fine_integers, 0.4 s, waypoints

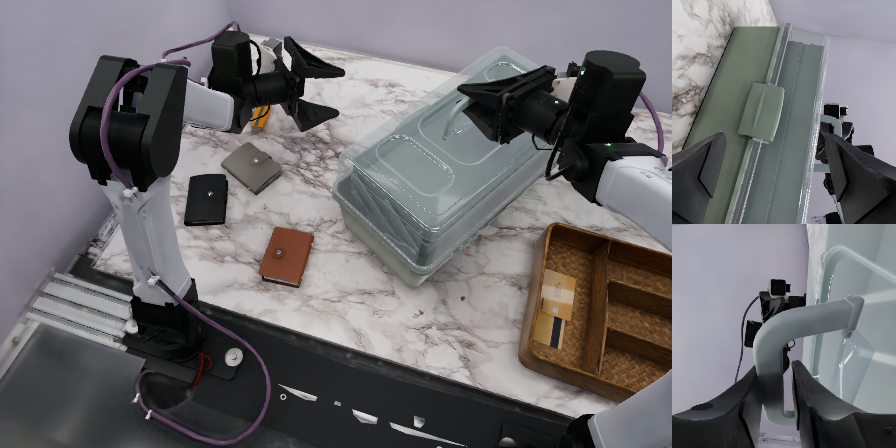R 430 -35 249, 63 74 -24, -13 -21 -97, 21. L 476 203 155, 67 -72 -19, 17 -9 98, 79. Camera -119 0 714, 49 16 -85, 30 -95 -1
43026,-3545,24925,-17453,6095,-5272,2060,47612,20273,15458,16406,7035,4999,7883

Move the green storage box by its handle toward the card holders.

43057,-3577,24069,-17657,6330,-5170,3234,47454,19413,15114,16411,7022,5003,8016
